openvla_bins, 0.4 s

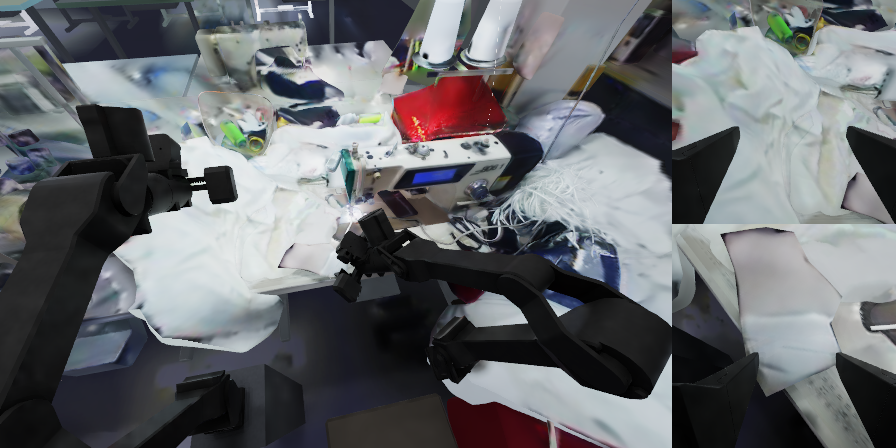R 20 108 648, -56 22 80, 46 -72 52, 59. L -275 -70 483, -13 -21 97, 99 -14 10, 86. Camera 624, 0 -59 -81

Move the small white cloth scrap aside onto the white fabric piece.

120 124 133 128 128 131 159 128 128 128 128 128 128 255
